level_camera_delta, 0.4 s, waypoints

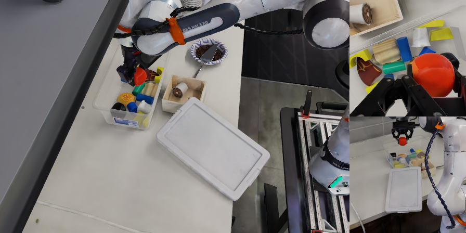R -123 797 745, -1 100 1, -58 1 -82, 50. Camera 972, 0 80 59, 100 0 0

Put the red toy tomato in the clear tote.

R507518630498458498461
